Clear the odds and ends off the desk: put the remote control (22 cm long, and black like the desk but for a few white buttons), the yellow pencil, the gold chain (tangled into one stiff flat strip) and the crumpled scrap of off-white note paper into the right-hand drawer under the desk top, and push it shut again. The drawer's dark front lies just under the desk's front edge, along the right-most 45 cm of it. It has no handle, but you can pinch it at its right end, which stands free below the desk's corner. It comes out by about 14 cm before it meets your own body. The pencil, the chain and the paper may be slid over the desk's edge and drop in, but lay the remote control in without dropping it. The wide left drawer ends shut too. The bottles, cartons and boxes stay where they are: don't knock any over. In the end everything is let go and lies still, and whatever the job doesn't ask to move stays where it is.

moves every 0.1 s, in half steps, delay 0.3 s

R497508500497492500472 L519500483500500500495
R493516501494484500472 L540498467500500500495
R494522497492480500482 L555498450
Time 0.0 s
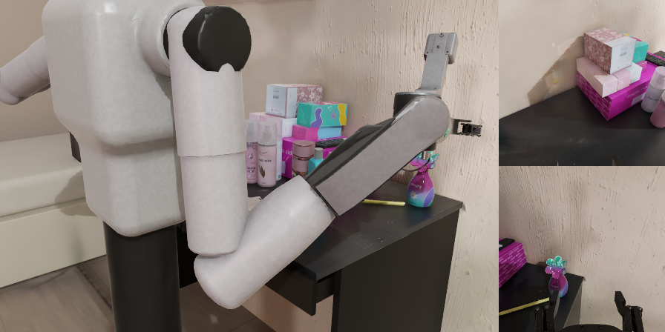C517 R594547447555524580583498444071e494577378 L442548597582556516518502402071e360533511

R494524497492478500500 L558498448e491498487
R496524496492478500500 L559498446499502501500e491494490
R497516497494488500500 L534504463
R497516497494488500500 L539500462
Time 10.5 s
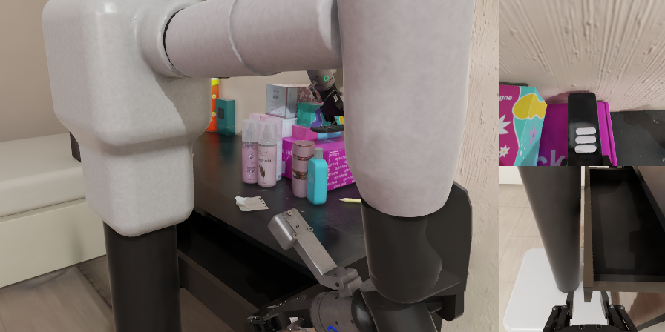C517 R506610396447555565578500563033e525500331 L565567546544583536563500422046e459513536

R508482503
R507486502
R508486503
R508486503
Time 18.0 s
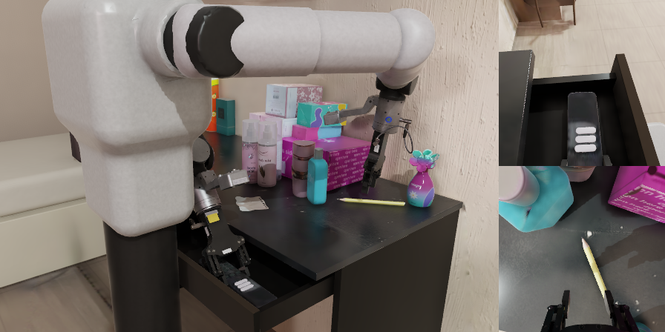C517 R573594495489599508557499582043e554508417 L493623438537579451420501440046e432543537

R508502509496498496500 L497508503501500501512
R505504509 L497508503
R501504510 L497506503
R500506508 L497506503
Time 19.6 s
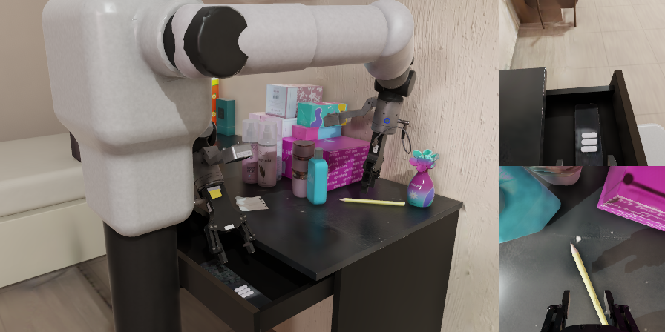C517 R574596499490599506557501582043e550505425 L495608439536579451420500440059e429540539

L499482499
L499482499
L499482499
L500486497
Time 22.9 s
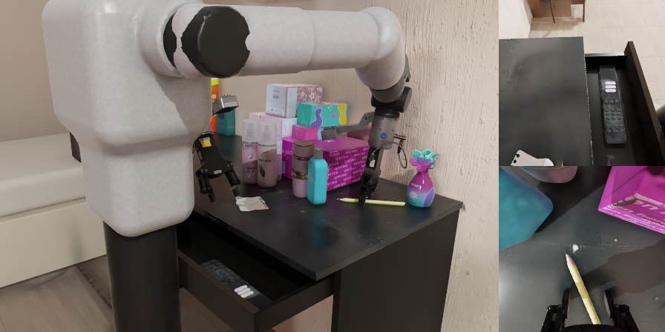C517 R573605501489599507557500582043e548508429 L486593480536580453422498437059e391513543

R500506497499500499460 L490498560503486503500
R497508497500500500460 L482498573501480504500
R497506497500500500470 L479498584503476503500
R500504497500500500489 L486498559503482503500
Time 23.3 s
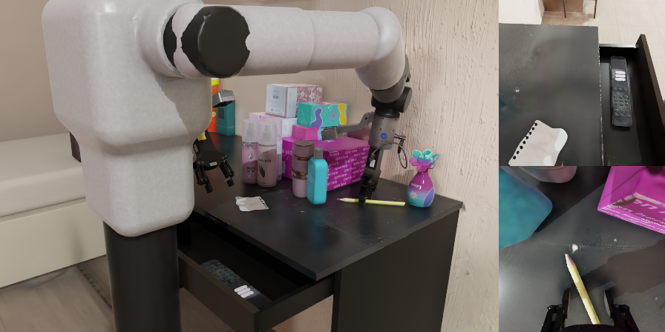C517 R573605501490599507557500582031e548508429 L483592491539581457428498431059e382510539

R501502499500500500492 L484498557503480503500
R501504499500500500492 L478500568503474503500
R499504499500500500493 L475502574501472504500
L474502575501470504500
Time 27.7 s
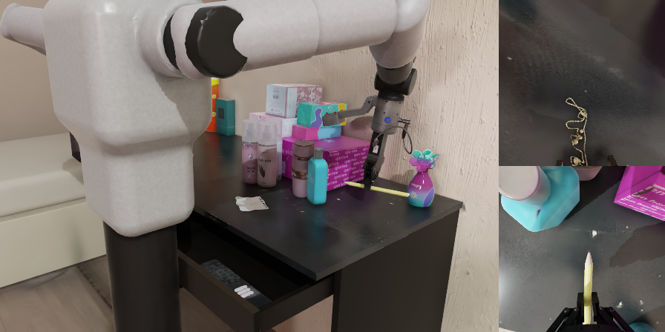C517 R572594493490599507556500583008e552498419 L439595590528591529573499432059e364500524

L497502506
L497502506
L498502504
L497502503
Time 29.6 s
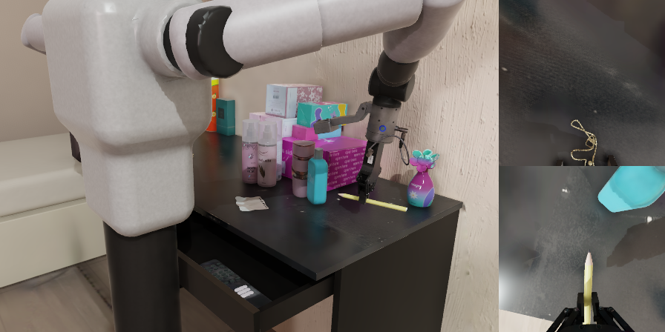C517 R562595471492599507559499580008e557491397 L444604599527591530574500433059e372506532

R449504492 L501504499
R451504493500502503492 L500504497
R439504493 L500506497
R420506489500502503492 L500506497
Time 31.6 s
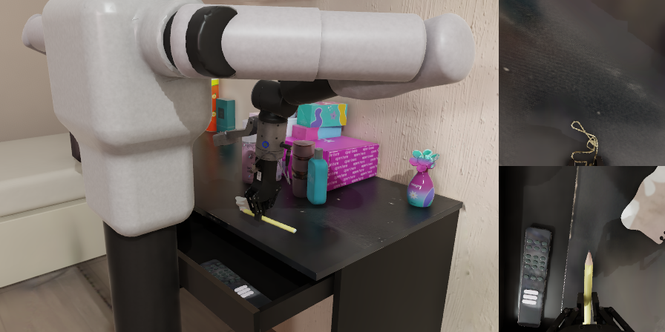C517 R504600460491599509570500571008e558511396 L444605600527591531575500433027e372506533

R450506486 L500506492
R454518485 L500494492
R446530482e490516539 L502482490
R439532474e491508546 L503476494
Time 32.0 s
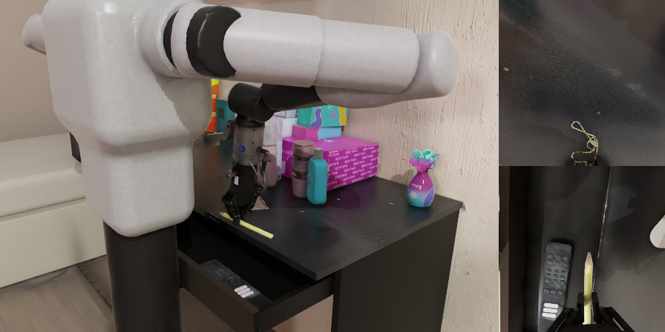C517 R493601457491599510571500570008e557515402 L444605600527591531575500433027e372506533

R463544483 L510464493
R475562490 L511456485
R481554491e491508529 L512460486
R482550489e491496535 L511464488
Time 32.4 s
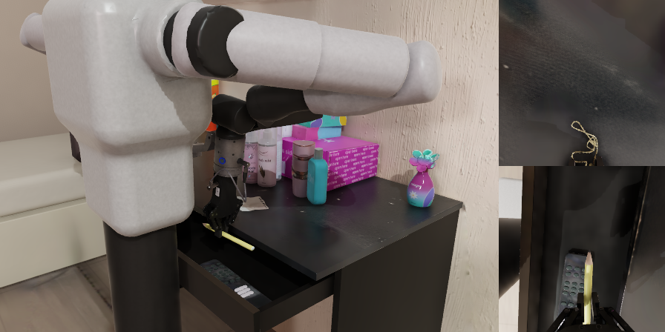C517 R485608455491599510571499570008e555518409 L443602598526592530574500433027e371505531

R490552495 L509462483
R493534495500500500516 L509472489
R492514497500500503516 L509486498
R496502501501500501513e498480518 L506494500
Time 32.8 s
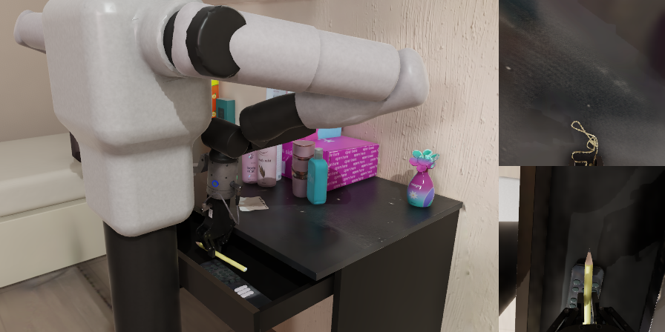C517 R482619454491599510571499570008e554520414 L444595594526592530574500433027e368503529

Re498480518 L506494500
L506494500
L506494500
R497480500 L504494502
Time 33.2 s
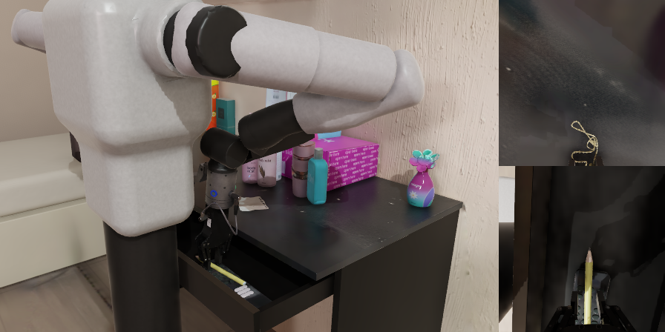C517 R482621453491599510571500570023e553521415 L444594594527592530574500433027e368503529

R499462501 L501496501
R504452510
R508454515e501442516
R509462516e499438520
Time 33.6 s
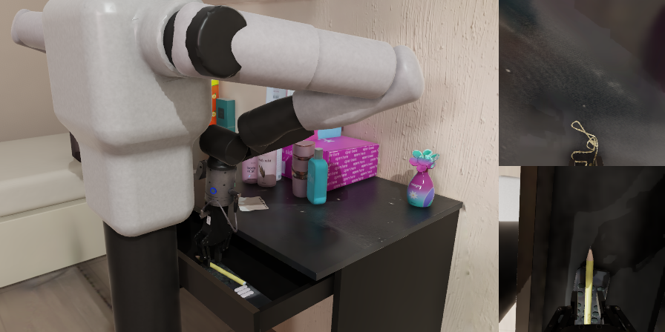C517 R481618453490599509571500570023e553517416 L445594594527591530574500433027e368503529

R509470513
R504482507
R501486507
R503486506e493462517
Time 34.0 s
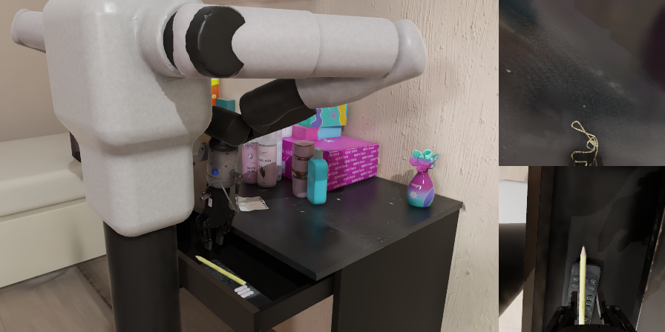C517 R482610455490599510571500570023e554510417 L445593594527591530574500433027e367503528

R503484506e492456518
R505486506
R504488504
R501488504
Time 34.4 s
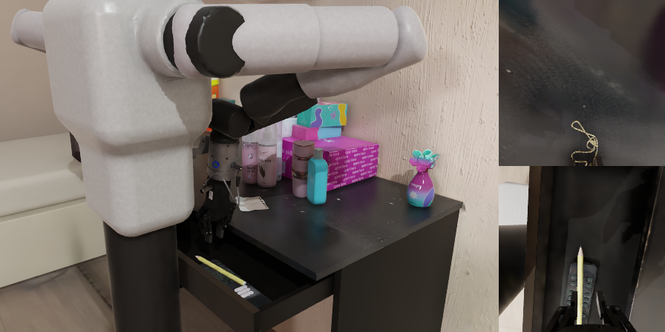C517 R482607456490599510571500570023e553505418 L445593594527591530574500433027e367503528

R501488504e494472508
R503494503e492472512
R503498500
hold
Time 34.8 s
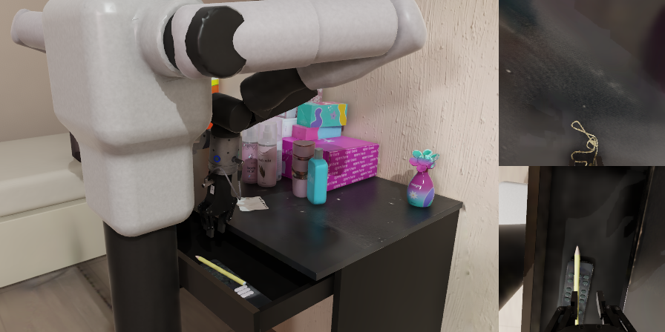C517 R483605457490599510571500570023e553501419 L445593594527591530574500433026e367503528

hold
hold
hold
hold
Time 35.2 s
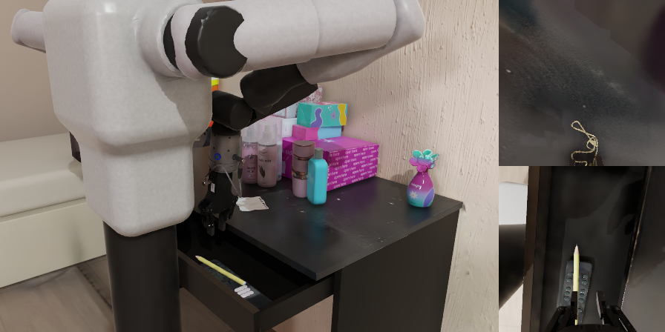C517 R483604457490599510571500570023e552499420 L445593594527591530574500433026e367503528

hold
hold
R513490518505500506486 L508500482500508500490
R528480534512500513486 L514500465499516499490
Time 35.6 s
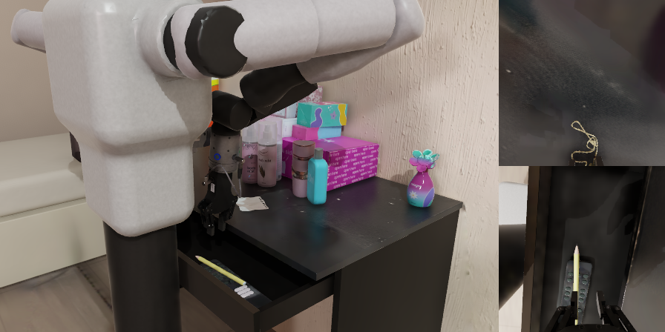C517 R483604457490599510571500570023e553498419 L445593594527591530574500433026e367503528

R544474549516504515491 L517502450499522499490
R548474553518504516500 L514504444500526500490
R547478552518504516500 L514504444499524499490
R547482555516506515500 L514504447499524499490
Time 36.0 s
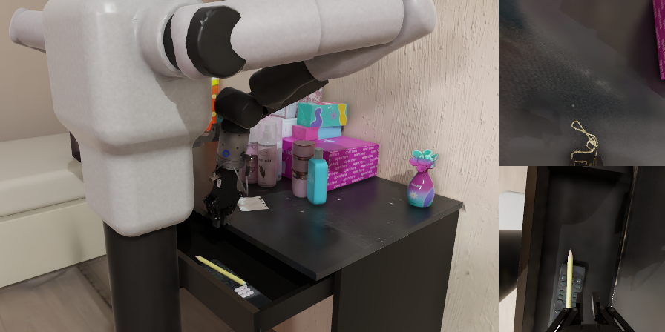C517 R486601463482597517570501571009e555496412 L448593588531591528567500426026e366502527

R545486559518504516500 L514504444500526500490
R544488557519504515500e509522457 L514504444500524500490
R543492553516504515500e507530464 L517504439499526499490
R537494556515504516500 L522504432499530499490
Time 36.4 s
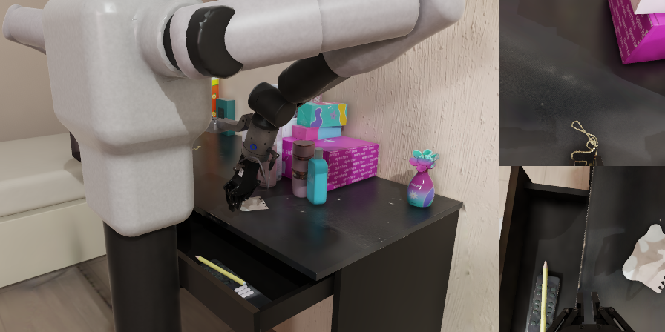C517 R494597474469590530570500571009e557495401 L451593577537590522551500414026e364500525

R530498543511504509500 L514504447499522499490
R525500534510502508500 L514504447499524499490e501484499
R522500537511500512500 L516504437500530500490e503482500
R523502528507502507500 L511506450499522501490
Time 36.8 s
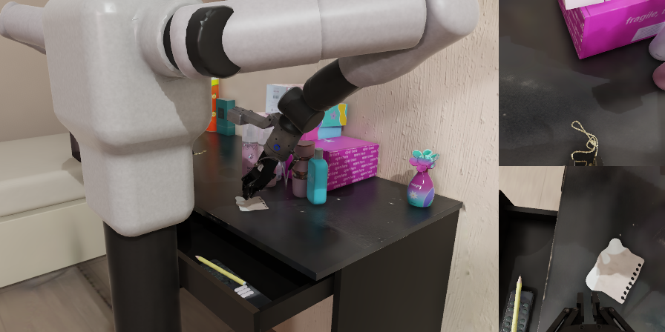C517 R501595485462584540572500569009e558499397 L456592566542589514534499406026e363498523

R520504525504502504500 L510504448499524499490
R517500528507500507500 L514502438500532497490
R513502520506500503500e501520499 L510504451499522499490
R512504516504502502500e501520499 L508504452499522499490
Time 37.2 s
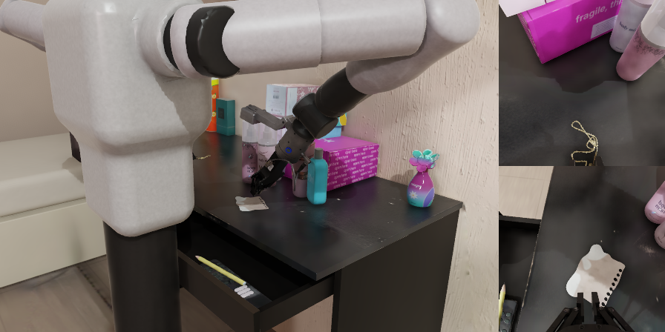C517 R504595491457579544572500570009e558501397 L459593555545589507515500401026e363496523

R512504519504502504500 L512504438499532499490
R512504513 L508504455497520500490
R509504510503500503500 L509504457499522499490
R506502513 L510504440499534499490
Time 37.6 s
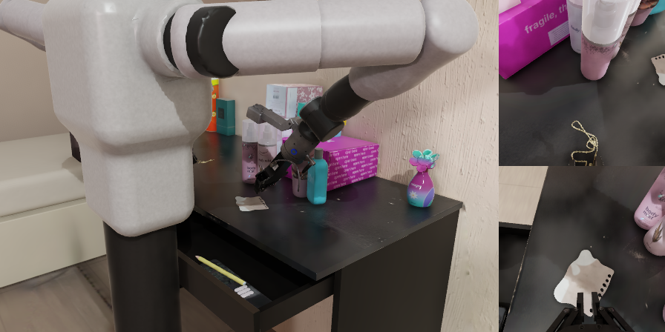C517 R507596495455576547572500569009e558504397 L462593544547588497494499400026e363495523

R509504513501500501500 L511504425497538497490
R506502513 L509504430497536497490
R508504512503500503500 L508506431497536497490
R507504510 L506506432496538496490
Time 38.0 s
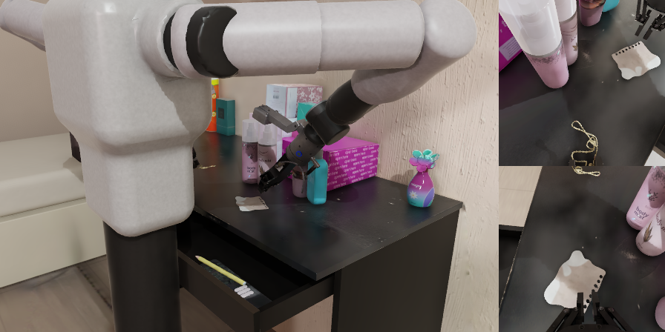C517 R509596497454574548572500569009e558505398 L463593533546588486473499404026e364496524

R507506507 L503506432494538497490
R505502509 L502506436497538497490
R507502510501500501500 L503506435497538497490
R507504510e500514500 L500506435496538498490
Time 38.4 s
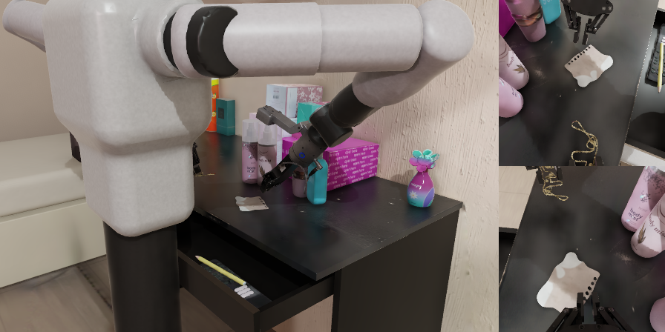C517 R510597499453573549572500569009e558507399 L464594520543586472448499415026e366497526

R503504506 L500506435496538496490
L500504435496538496490
L499506428496538498490
L502506425494538497490
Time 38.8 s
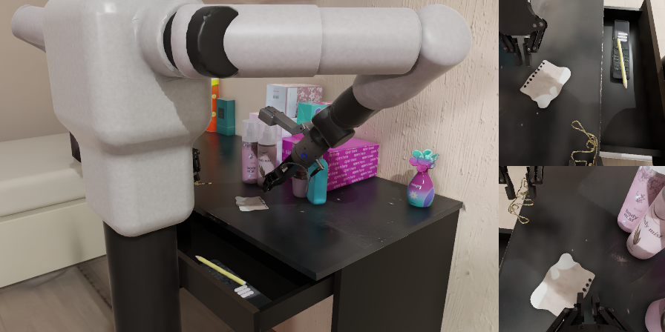C517 R511597501452572550572500569009e558508400 L464595507535585460426500433026e369501530

L502508422494530497490
L501512424499522499490
L500512419497520500490
L498528429497514500490
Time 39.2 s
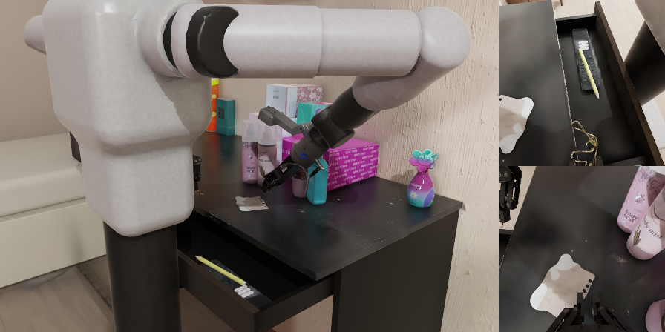C517 R511597501452572550572500569009e558508400 L464596493525583451411500454026e374507534

L495548440497508500490
L491544454496504501490
L491554475e510542499
L492572494e509546495
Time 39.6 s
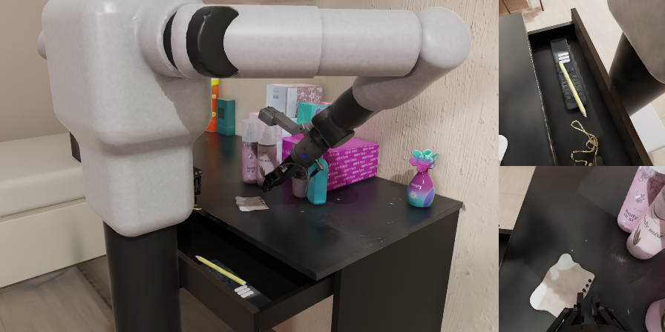C517 R511597501452573550572500569009e558508400 L464602480521583449407501463026e378514537

L489564494
L490558495
L493564498
L493544498500500503519
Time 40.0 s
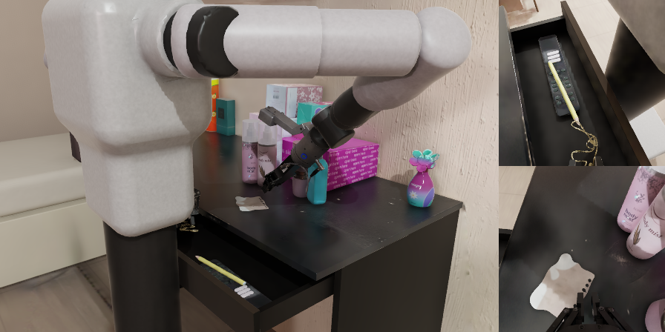C517 R511597501452573550572500569009e558508400 L463613476521583447407501464026e381521537

L493522501500500503519
L497508503500498503515
L497508503
L497506503
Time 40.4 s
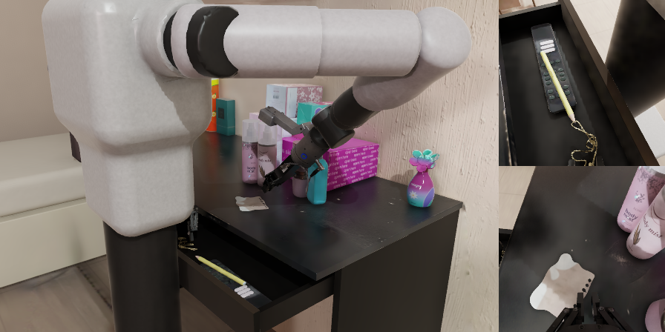C517 R511597501452573550572500569009e558508400 L463620476520582447406501465040e383525537

L497506503
L497484503
L499462501
L507446502
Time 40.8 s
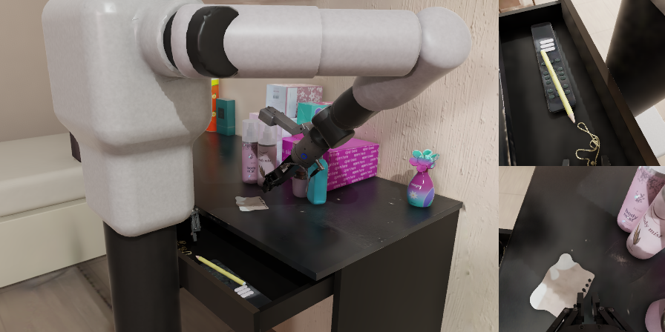C517 R511597501452573550572500569009e558508400 L462620476520583448407500464043e382524537

L510446502
L508454503
L508462503
L506476500
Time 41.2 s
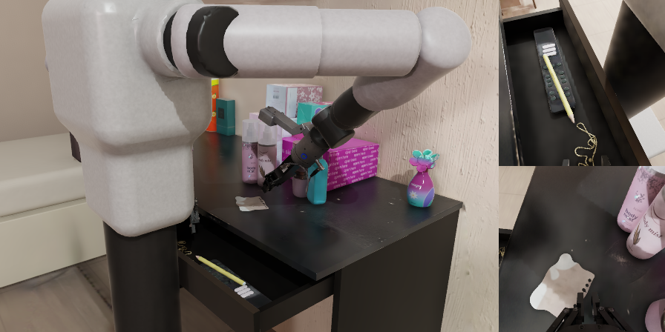C517 R511597501452573550572500569009e558508400 L462613477519583447407498464043e381521537

L506480500
L503478500
L504480502
L503482500
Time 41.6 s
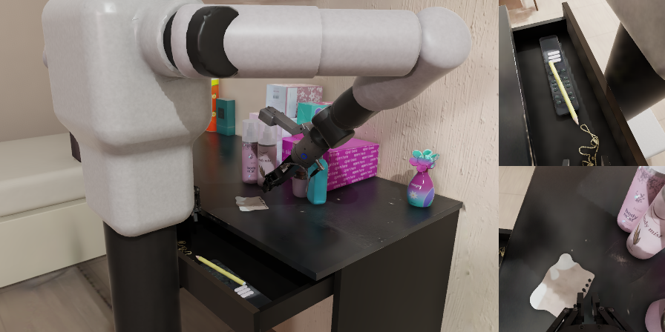C517 R511597501452573550572500569009e558508400 L463608477519583447407499464043e380519537

L503482500
L504482499
L504484499
L501488499
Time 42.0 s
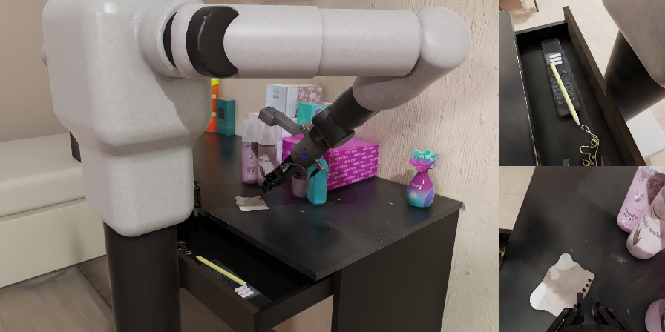C517 R511597501452573550572500569009e558508400 L464605478520583447407499464043e379517537

L501492499
L500494497
L502494496
L502494496
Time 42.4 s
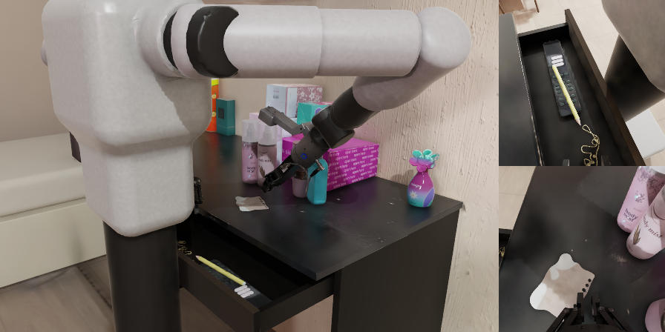C517 R511597501452573550572500569009e558508400 L464603478520583448407499463043e379517537

L502494496
L500498497
hold
hold
R493510507501500501500 L507490520497498497500
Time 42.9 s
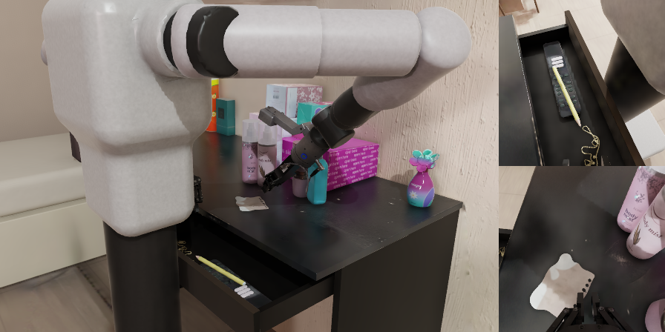C517 R511597501452573550572500569009e558509400 L464602478520583448407499464043e379516537

R487520515 L516480542494494497500
R481522517 L518482570496488496500
R479518516 L514484579496486496500
R482516513 L510486583494486497500
R488512508 L504486582494486497500
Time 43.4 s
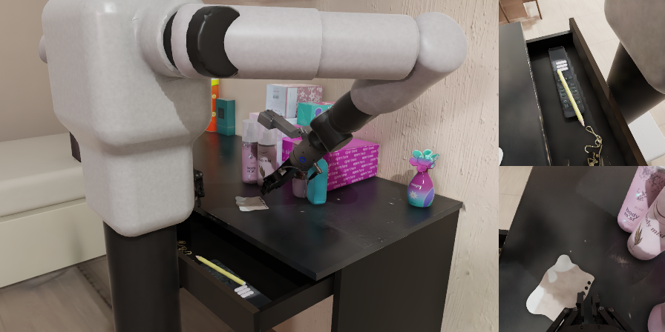C517 R509601503452572550572500569009e558511402 L467598483524579444408500461043e377513536

R494508505 L497490586494486497500
R497508503 L493490585494486497500
R497504503 L496496558499490499500
R497504500 L493494558499492499500
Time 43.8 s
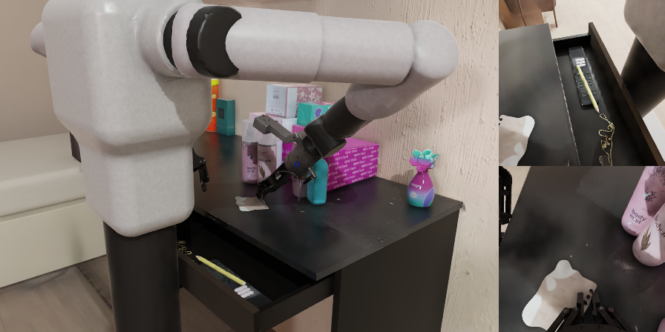C517 R507603504452572550572500569009e557513405 L467594497531575441411500454043e374508534

R497506500 L490486566494490497500
R497508500 L489488586496486496500
R497506500 L492496556499490499500
R497504500 L493488555497492500500
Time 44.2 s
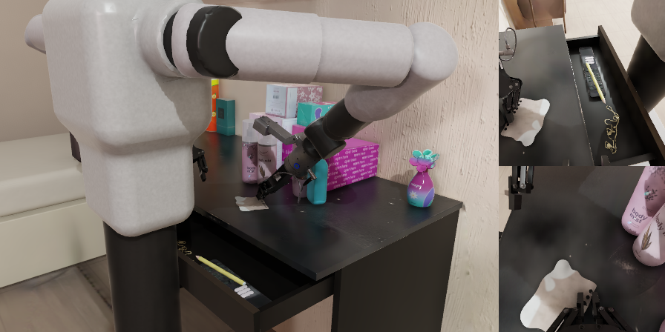C517 R507604504452572550572500569009e557513405 L466591508536572440414500449043e372505533

R497506500 L493472561494492497500
R497508500 L492472577497488497500
R485508489 L492468566499490499500
R471508477 L496462558499492499500
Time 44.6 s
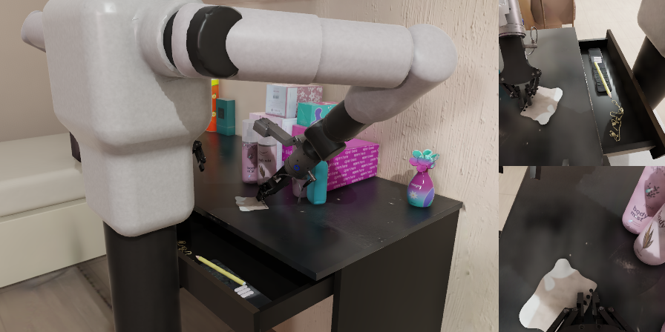C517 R507605505452572550572500569009e557514405 L464587518541568439417500444043e371503532

R454508458e503516473 L500476535
R443508446e503520465 L500496518
R446508449 L500502508
R444508450 L500502508
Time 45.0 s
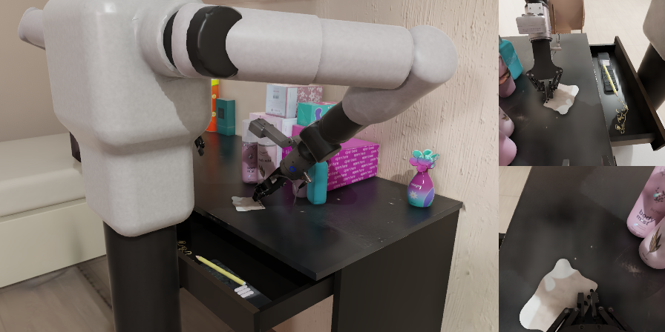C517 R503605502453572552573498569008e557515404 L463581527544567440419500441043e371502531

R443508449 L500502508
R447508451 L500502508
R449508449 L500502506
R443508446e498524474
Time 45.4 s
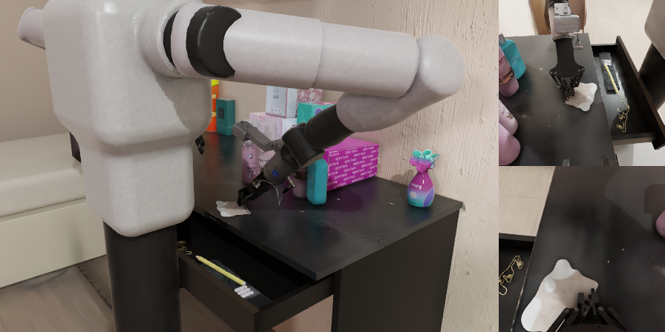C517 R492605494453571552573498569008e557517398 L463581528544567440420500440043e370502531

R446508449e497526476
R446508449
R443508446
R446508449
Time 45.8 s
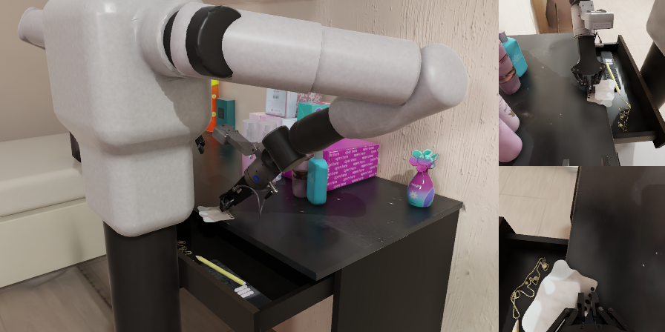C517 R483605486452571552573498569008e557520395 L463581529544567440420500440043e370502531

R453510454497498503540
R457508461499498501540
R465526470499500501528
R474546480500500500509e488544495
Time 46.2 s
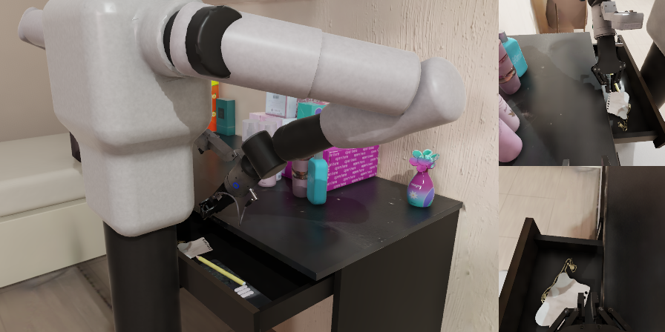C517 R473606477452572551572499569020e556524393 L463581529544567440420500440043e371502531

R484556488e486546496 Le504490502
R489556491 Le504490502
R489516494 L496502498
R488478489
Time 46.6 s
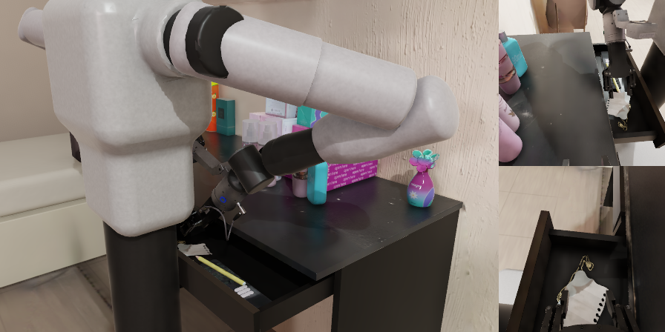C517 R468614473453572551572499569047e555529392 L464581529545567440420501440043e371502531

R493458498
R504460504
R505464506
R504470504
